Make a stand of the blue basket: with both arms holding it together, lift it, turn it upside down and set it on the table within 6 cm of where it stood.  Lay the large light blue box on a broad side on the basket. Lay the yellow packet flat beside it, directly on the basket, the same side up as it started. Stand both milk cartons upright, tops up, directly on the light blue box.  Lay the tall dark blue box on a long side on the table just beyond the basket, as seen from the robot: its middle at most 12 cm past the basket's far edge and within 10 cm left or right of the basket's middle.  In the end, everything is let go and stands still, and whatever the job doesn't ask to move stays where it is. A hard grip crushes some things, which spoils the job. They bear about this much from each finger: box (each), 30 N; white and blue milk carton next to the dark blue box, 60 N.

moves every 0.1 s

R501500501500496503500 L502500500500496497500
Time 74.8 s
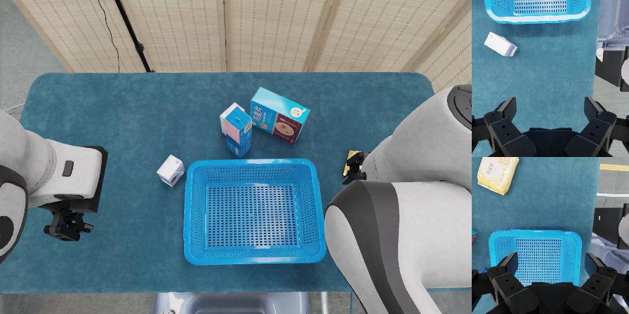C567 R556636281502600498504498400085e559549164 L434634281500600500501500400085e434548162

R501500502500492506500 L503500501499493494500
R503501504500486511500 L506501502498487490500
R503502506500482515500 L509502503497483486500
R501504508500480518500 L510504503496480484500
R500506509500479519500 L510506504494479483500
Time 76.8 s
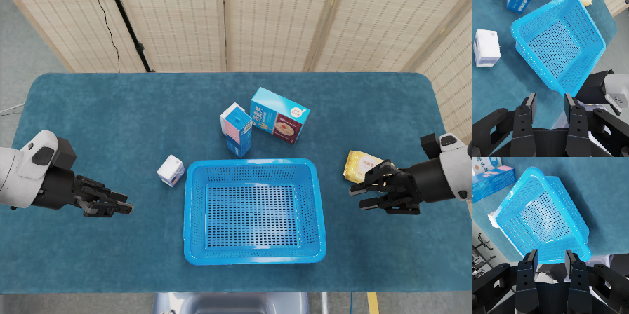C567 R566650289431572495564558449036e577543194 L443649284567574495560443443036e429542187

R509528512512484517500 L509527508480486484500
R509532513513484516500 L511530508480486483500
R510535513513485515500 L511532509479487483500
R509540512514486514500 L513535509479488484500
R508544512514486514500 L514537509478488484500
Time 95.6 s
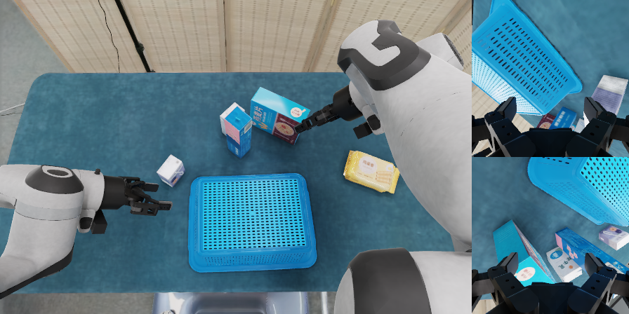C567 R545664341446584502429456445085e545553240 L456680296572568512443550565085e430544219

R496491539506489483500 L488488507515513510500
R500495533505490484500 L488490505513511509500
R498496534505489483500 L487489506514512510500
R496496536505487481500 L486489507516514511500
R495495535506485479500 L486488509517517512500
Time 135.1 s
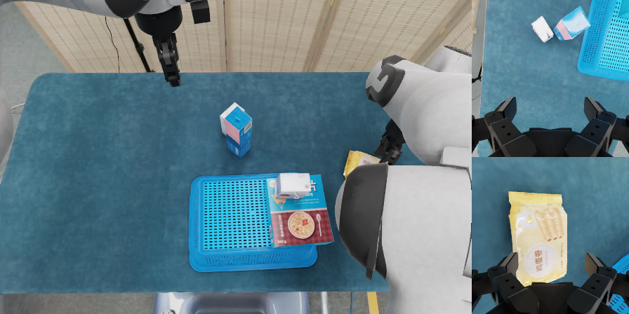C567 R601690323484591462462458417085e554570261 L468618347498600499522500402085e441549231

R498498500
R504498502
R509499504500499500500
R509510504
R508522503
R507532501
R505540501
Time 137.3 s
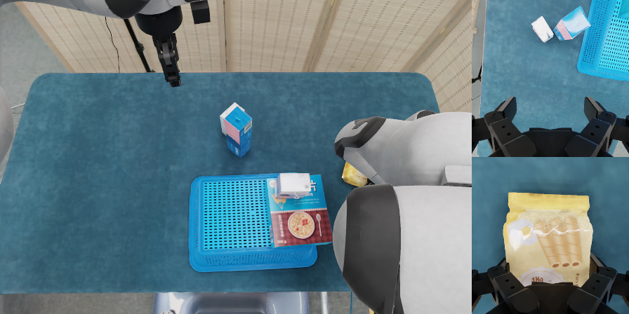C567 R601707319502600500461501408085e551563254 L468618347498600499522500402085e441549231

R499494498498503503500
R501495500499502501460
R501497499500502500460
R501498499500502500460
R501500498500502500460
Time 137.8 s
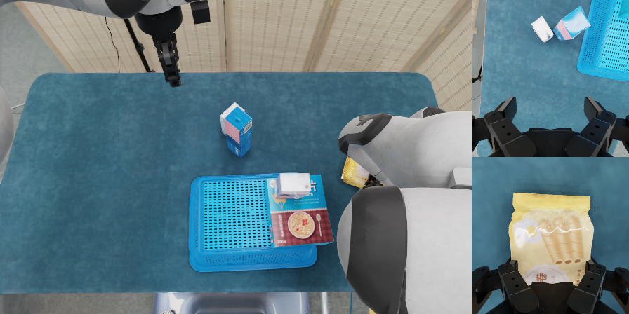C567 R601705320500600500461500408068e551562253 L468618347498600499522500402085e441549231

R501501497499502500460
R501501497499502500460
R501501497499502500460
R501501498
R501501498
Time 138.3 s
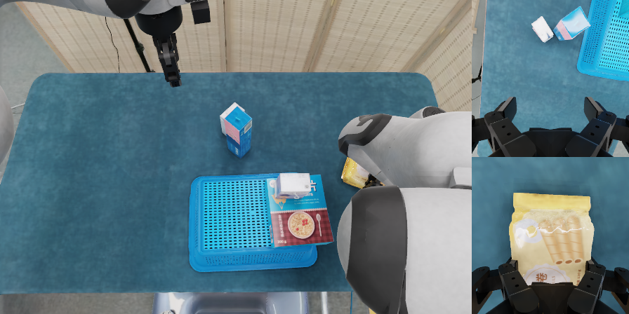C567 R601705320501600499460500408068e551562253 L468618347498600499522500402085e441549231

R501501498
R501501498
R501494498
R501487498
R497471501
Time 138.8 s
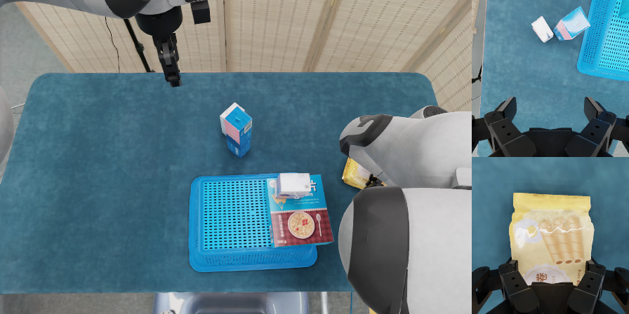C567 R601705319501600498459498409068e552562253 L468618347498600499522500402085e441549231

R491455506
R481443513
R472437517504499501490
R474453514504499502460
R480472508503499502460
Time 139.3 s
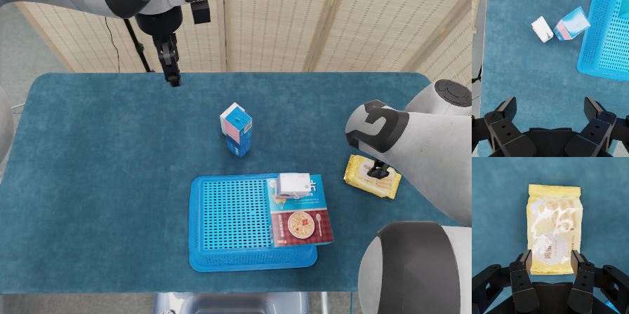C567 R597688323501600498459498409047e552554243 L468618347498600499522500402085e441549231

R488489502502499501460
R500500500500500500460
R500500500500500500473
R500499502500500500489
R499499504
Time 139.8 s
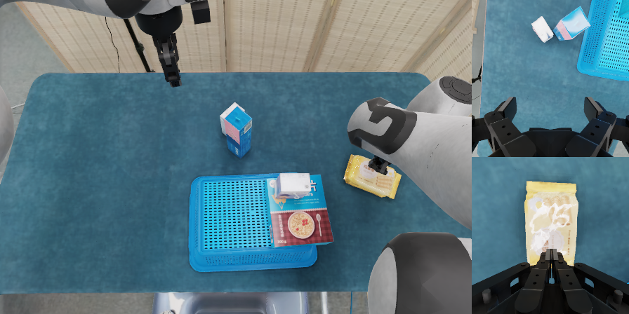C567 R597686322500600497459497409001e552552241 L468618347498600499522500402085e441549231

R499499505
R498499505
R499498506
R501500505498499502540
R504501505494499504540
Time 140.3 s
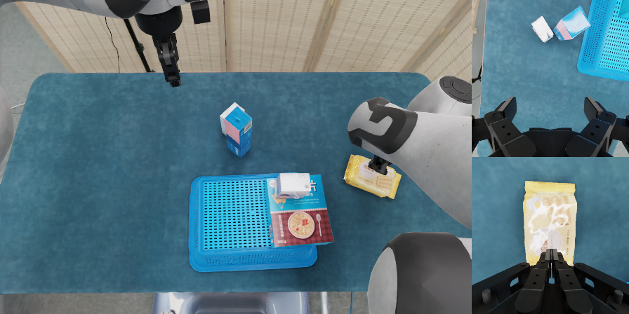C567 R596686321499600497459497409002e552552241 L468618347498600499522500402085e441549231

R508503505490500506540
R513505507489499507540
R515508509488499508540
R513511510488498508540
R511513511488498509530
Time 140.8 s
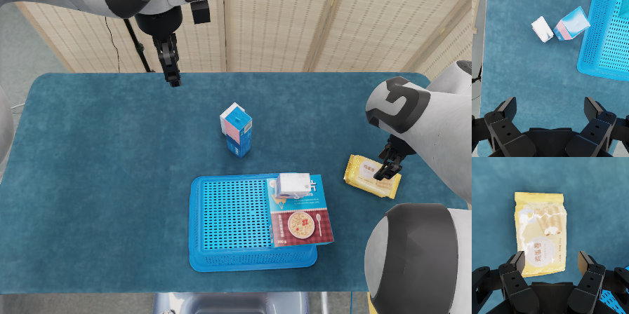C567 R600685319491598481457479412068e554556246 L468618347498600499522500402085e441549231

R508514513489497510517
R507514514489497510500
R506514514490498511500
R502524515494498509500
R498534516498498507500
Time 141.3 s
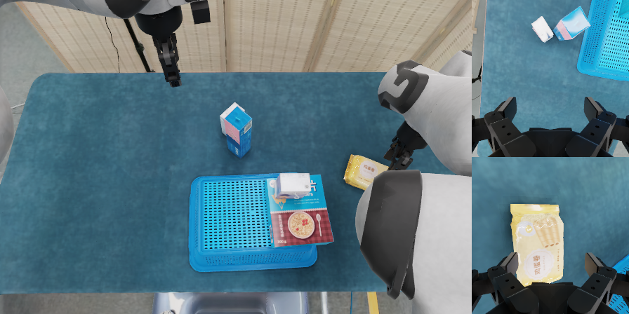C567 R605688318483592464459461418085e557565257 L468618347498600499522500402085e441549231

R494540515501498506500
R491541512502498505500
R489533507504498505500
R488524503505498504500
R488515501505498504500
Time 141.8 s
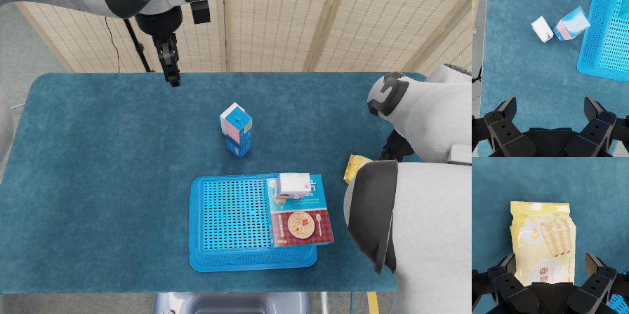C567 R604698317483591461460457419085e557571262 L468618347498600499522500402085e441549231

R487510498506499504500
R487511500513499501500
R487513501520499498500
R485514502526499495500
R483511499528499494500
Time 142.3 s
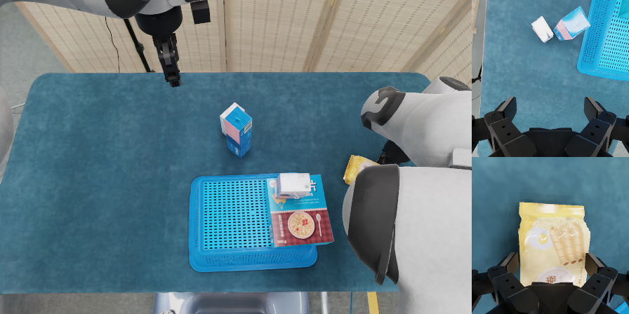C567 R605703318488595471459469414085e556569260 L468618347498600499522500402085e441549231

R484509498529499493500
R486510499529500492500
R488510499522500493500
R490507497517499495500
R493503498514499496500
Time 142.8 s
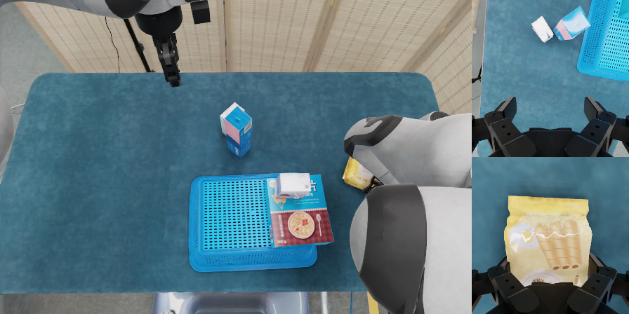C567 R602707317499600501457500410085e554561253 L468618347498600499522500402085e441549231

R494497500507499500500
R496493499500499503500
R497492500499499504500
R498493501499499503500
R499494502
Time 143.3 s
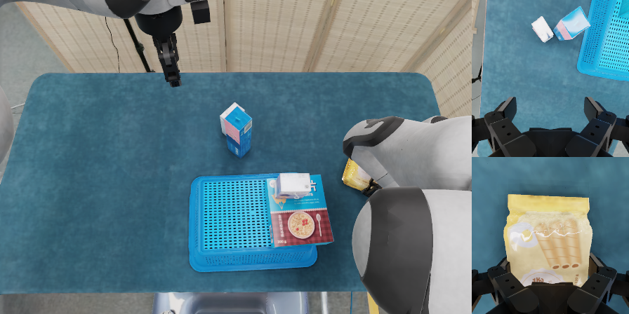C567 R601706317497600502457501410085e554561252 L468618347498600499522500402085e441549231

R499496502
R499496502
R499496503
R499496503501499501460
R499496502501499500460
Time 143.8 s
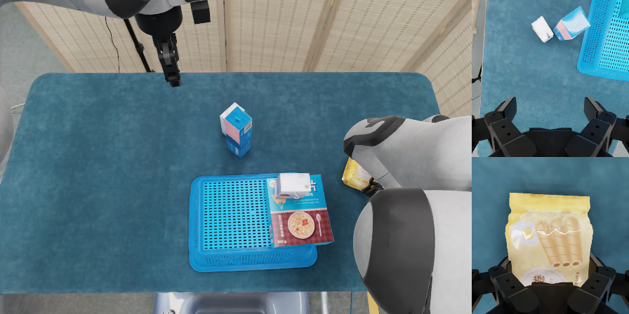C567 R601706317497600502457501410078e554560252 L468618347498600499522500402085e441549231

R500497501500499500460
R500500499500499500460
R500501499500499500460
R500501499500500500460
R500501499500500500460
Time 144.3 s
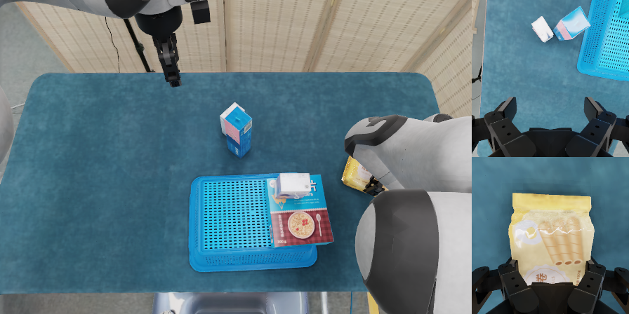C567 R601705317497600502458501409069e554560251 L468618347498600499522500402085e441549231

hold
hold
hold
hold
hold
R500500499
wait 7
R500490501
R500481501
R493460505
R485441509
R473427514501499501490
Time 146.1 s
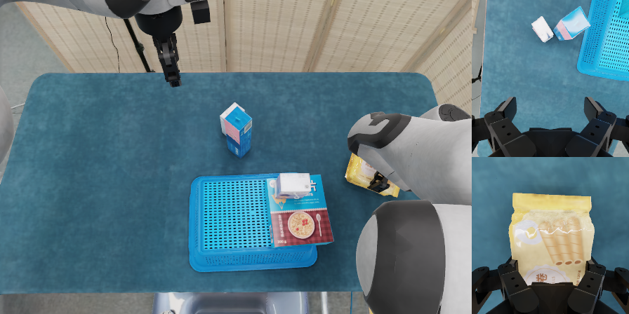C567 R601696319498600501460500408069e554556246 L468618347498600499522500402085e441549231

R464421516502498502490
R459422515502493502490
R458425513502489501490
R457429512501485501490
R457431513501483500490
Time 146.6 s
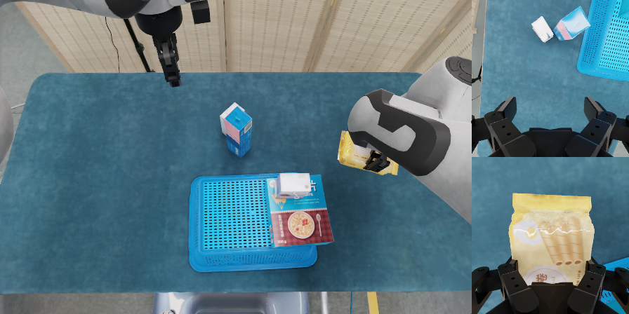C567 R587673324497600501472500404069e557546228 L468618347498600499522500402085e441549231

R456432513501482499490
R454433514501481498490
R450436513501480498490
R446438512502479498490
R444443509502477498490
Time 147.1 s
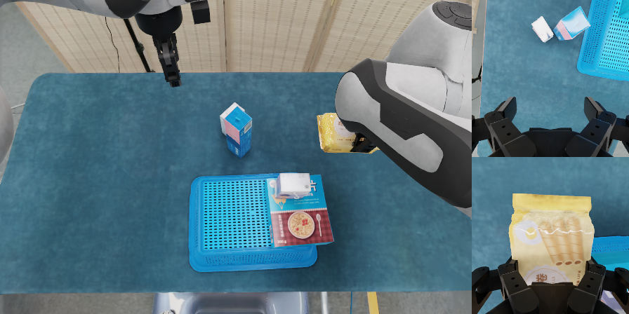C567 R565649327495600500501500400069e563543216 L468618347498600499522500402085e441549231

R442447507502475497490
R448456504502476497490
R454463502502478497490
R461470501502480497490
R463475500501480497490
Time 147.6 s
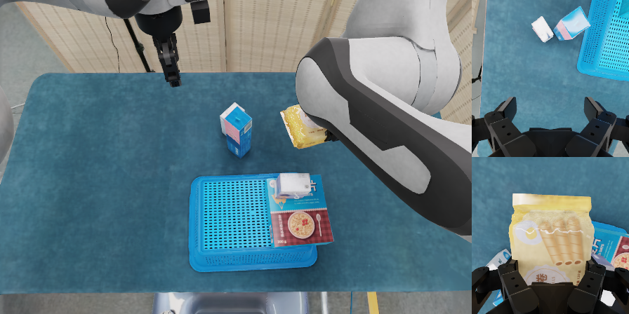C567 R544637327495600499530501405069e563542212 L468618347498600499522500402085e441549231

R463477499501480497490
R465479499502482497490
R463482497502481497490
R461485495502480498490
R466487494502482498490
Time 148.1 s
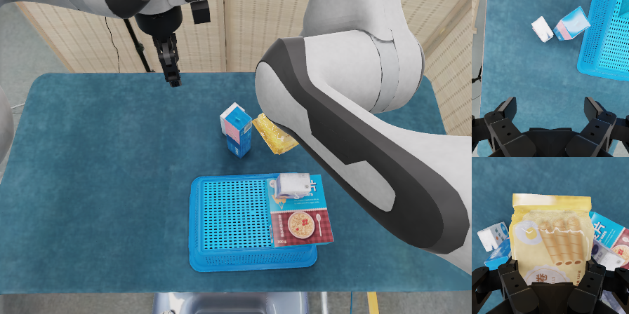C567 R529633324496600498552500415069e561542212 L468618347498600499522500402085e441549231

R464490492502481498490
R463492490502480498490
R469493492502483498490
R467498489502482499490
R466502487502480499490
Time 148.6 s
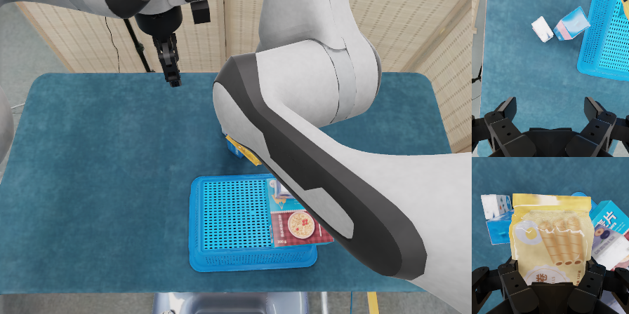C567 R515633319497600497571500430069e559542211 L468618347498600499522500402085e441549231

R473504488502483499490
R471509485502482499490
R469513484502480500490
R475511488503483500490
R474516485503482500490
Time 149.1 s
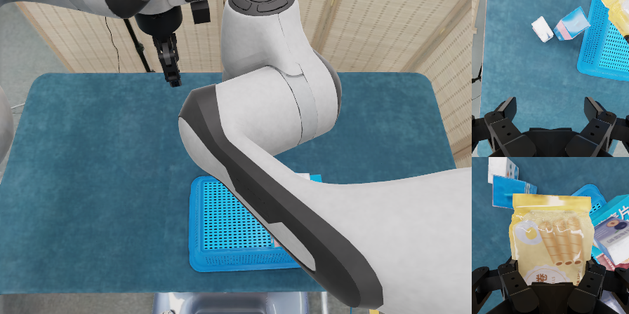C567 R505638312499600495586499449069e558542211 L468618347498600499522500402085e441549231

R474520483503480501490
R479517487503483501490
R481521484503482501490
R481524481502480501490
R485520485502484501490
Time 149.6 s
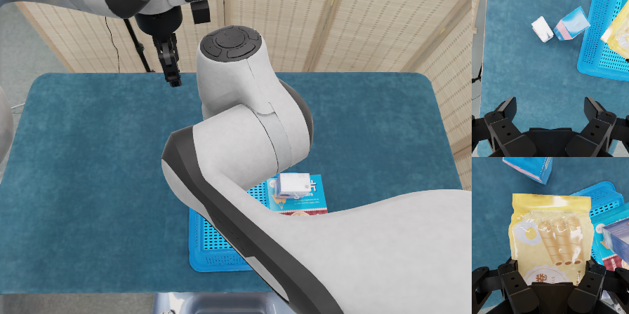C567 R498645305499600495595499469069e557542211 L468618347498600499522500402085e441549231

R487524481502483501490
R488527480502481502490
R490524483503483502490
R494527480502484502490
R497529478502485502490
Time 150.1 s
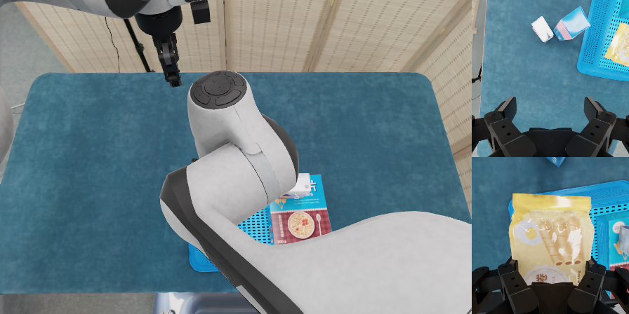C567 R495657296501600494600499493069e556542210 L468618347498600499522500402085e441549231

R499528479502487502490
R502529478503491502490
R505528478503495502490
R506524480503498502490
R504520487503499502490
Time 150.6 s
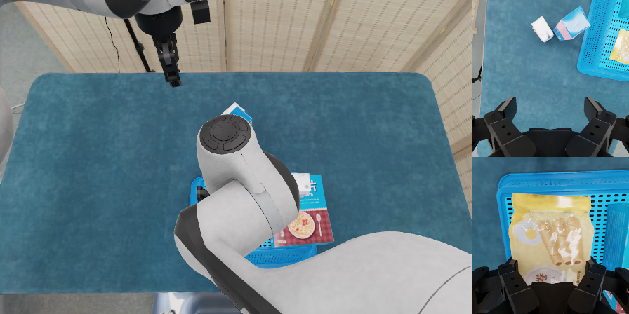C567 R498669287501600493600499502069e556542210 L468618347498600499522500402085e441549231

R501516495503500502490
R498512501503500502490
R496511504503500502490
R495508506
R495509506
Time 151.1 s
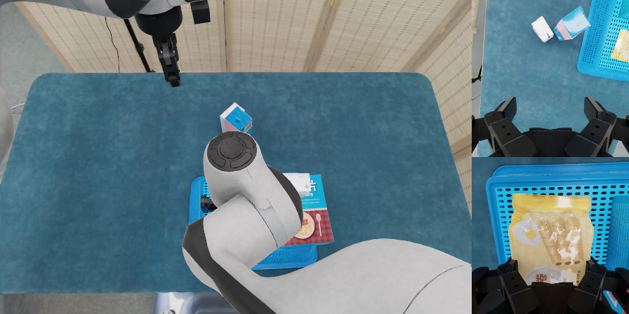C567 R499674285500600494600500503069e555542210 L468618347498600499522500402085e441549231

R494510507
R494509507
R494510507
R494510506
R494510506
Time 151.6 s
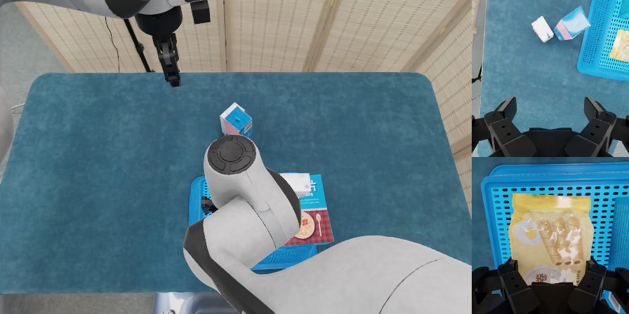C567 R499676285501600495600500503069e553542212 L468618347498600499522500402085e441549231

R494510506
R493507506
R493505506
R493503506
R493502505
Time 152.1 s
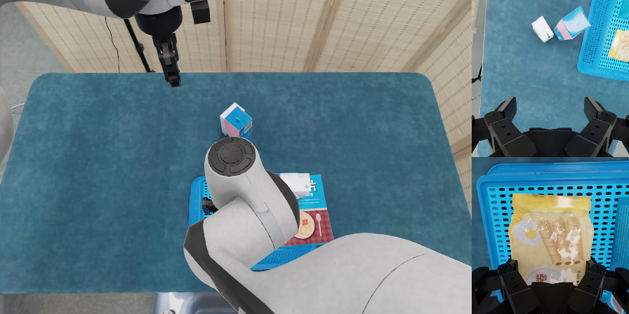C567 R499678285500600495600500503069e552542213 L468618347498600499522500402085e441549231

R493502505
R494502505
R496502504
R499501504
R501500504
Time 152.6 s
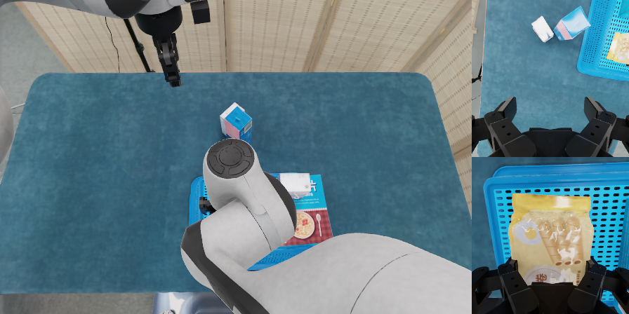C567 R497679286499600496600501502069e551542213 L468618347498600499522500402085e441549231

R501499504
R501499503
R500499502
hold
hold
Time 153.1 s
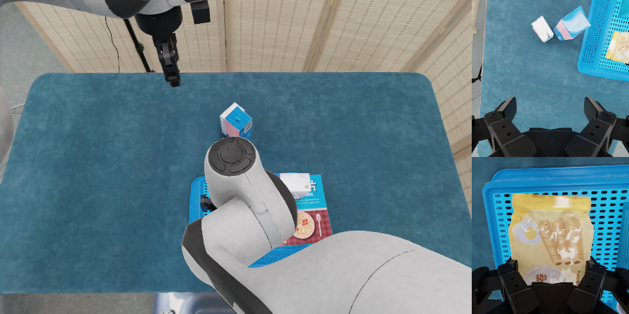C567 R498679287499600496600501502069e551542213 L468618347498600499522500402085e441549231

hold
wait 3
R500499499499500499516 L493490500
R500499499499500499516 L486480500
R500496499500500499516 L477469500
R500494500500500500511 L469460498
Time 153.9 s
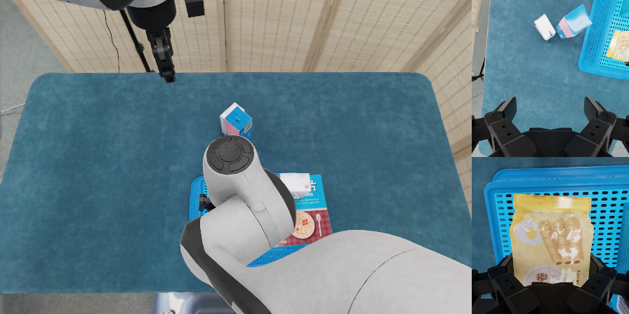C567 R497678287499600496600501502085e551542213 L466615348498600500523500403085e440548230

R501493499 L468460497
R502479499 L461458497499501499500
R502465498 L456458497
R503453498 L454463498
R504445499 L454468498499502499500
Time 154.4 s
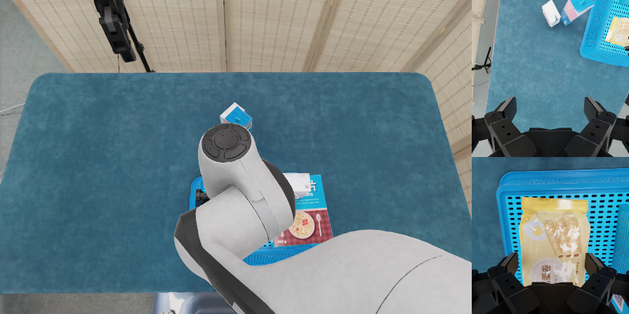C567 R496671287499600494600502503085e553542211 L449599347497600501527501404085e437547228

R507448499 L460475498
R510454510501503500500 L462483498498502498500
R513462521499506501500 L462488497498502498500
R514469530497508501500 L462490498498502497500
R514474538495510502500 L466495498499501497500
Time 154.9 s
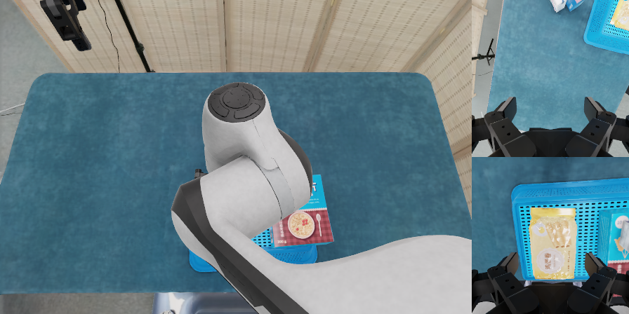C567 R497655293495600492600505499085e560541207 L433593347497600500529501404085e434547228

R512478542493510503500 L472499498499500496500
R510482546493509504500 L477502498499500496500
R508490537494507502500 L487502498499501496500
R508493539494507502500 L496502498499502496500
R509495540493508502500 L502502499499503496500
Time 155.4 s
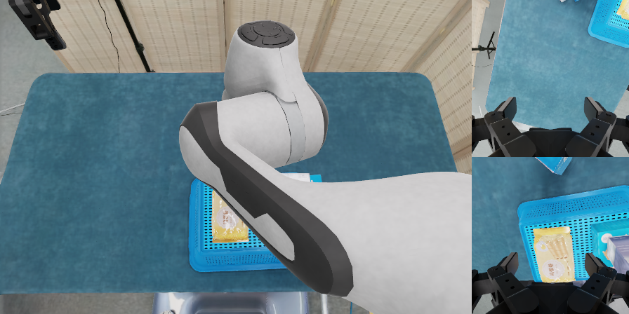C567 R499647305489598486599510488085e556542212 L424593347496600500532502405085e432547228

R510493545492509503500 L505502499499504496500
R511494539493507501500 L505502499499504496500
R512495542493507501500 L505502499499504496500
R512497544492508502500 L505502499499503496500
R513496548491509503500 L503502499499502497500
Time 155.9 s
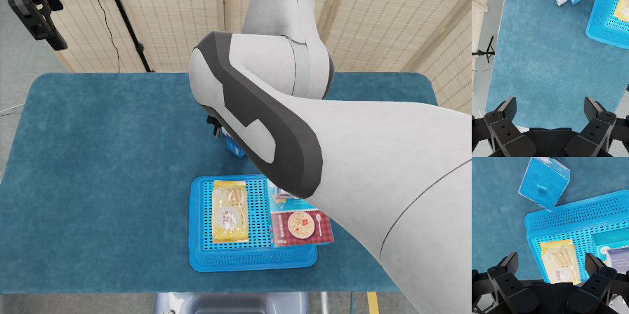C567 R501644319481596478596514477085e547546224 L425593347499600500530501405085e432547228

R513498541493507501500 L501502499
R515500543492508501500
R514502545490509501500
R514501549489511502500
R514502541492508501500
